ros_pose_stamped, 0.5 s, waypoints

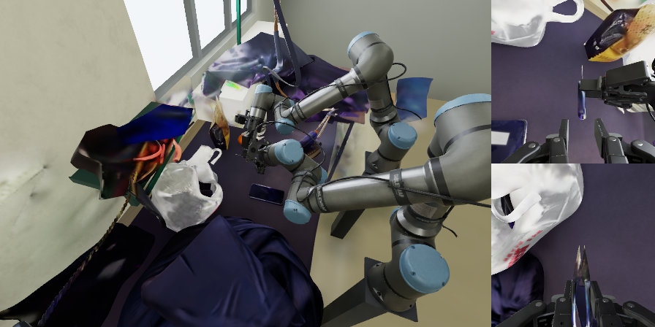R 656 -30 119, 5 69 -72, -18 -71 -69, 23. L 584 28 177, 48 -49 -73, 6 -81 58, 33. Camera 408 674 887, 22 -63 -74, -94 -33 0
right_pose: {position: {x: 0.6559, y: -0.0296, z: 0.1194}, orientation: {x: -0.923, y: 0.092, z: 0.008, w: 0.372}}
right_gripper: {position: 0.0229}
left_pose: {position: {x: 0.5838, y: 0.0279, z: 0.1773}, orientation: {x: 0.925, y: 0.102, z: 0.227, w: 0.288}}
left_gripper: {position: 0.0328}

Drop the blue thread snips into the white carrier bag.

right_pose: {position: {x: 0.6497, y: -0.0024, z: 0.1383}, orientation: {x: -0.889, y: 0.081, z: 0.022, w: 0.449}}
right_gripper: {position: 0.0000}
left_pose: {position: {x: 0.5839, y: 0.0278, z: 0.1771}, orientation: {x: 0.925, y: 0.103, z: 0.226, w: 0.288}}
left_gripper: {position: 0.0331}
